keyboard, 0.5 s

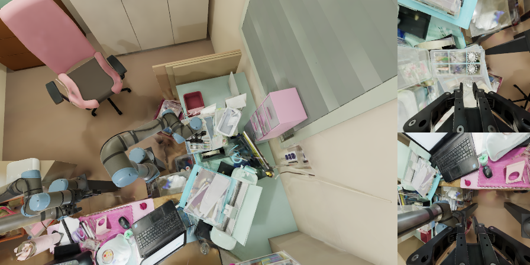R -604 1200 -41, 42 91 8, -86 42 -29, 22. L -8 1368 364, -1 100 0, -100 -1 3, 26. Camera 1547, 0 96 27, 100 -1 0

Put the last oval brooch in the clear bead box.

R> x1 L> d16 f50 s23 x14
